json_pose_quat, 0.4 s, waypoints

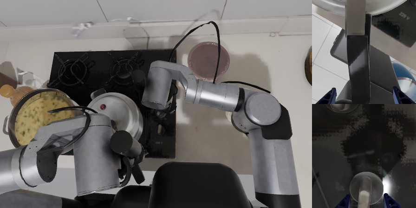R 348 80 39, 5 7 -100, -20 -98 -7, 35. L 147 143 237, -1 3 -100, 54 -84 -3, 61. Camera 149 3 863, 26 11 -96, 3 -99 -10
{"right": {"position": [0.348, 0.080, 0.039], "rotation": [0.035, -0.994, 0.103, -0.023], "gripper": 0.035}, "left": {"position": [0.147, 0.143, 0.237], "rotation": [0.016, -0.960, -0.279, 0.003], "gripper": 0.061}}

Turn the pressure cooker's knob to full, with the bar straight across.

{"right": {"position": [0.338, 0.077, 0.060], "rotation": [0.046, -0.994, 0.096, -0.013], "gripper": 0.036}, "left": {"gripper": 0.060}}
